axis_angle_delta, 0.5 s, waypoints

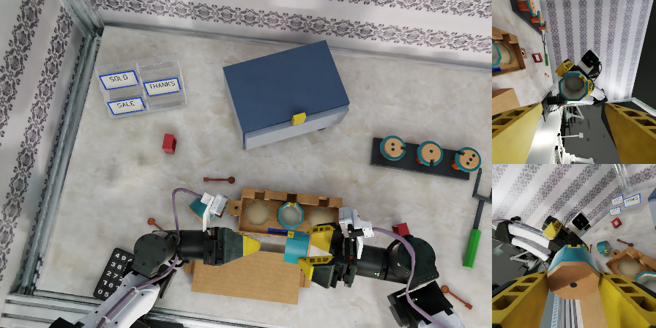R 223 -24 207, 6 99 -12, 73 -13 -67, 58. L 219 72 203, 12 -99 5, -7 4 100, 81. Camera 188 83 946, 24 3 -97, 13 -99 0

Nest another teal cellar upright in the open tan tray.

right position: -0.8 0.7 0.2; rotation: 0.65 -0.55 0.52 4.1; gripper: 1.7
left position: 0.0 0.0 0.1; rotation: -0.16 -0.45 -0.88 0.4; gripper: 8.2
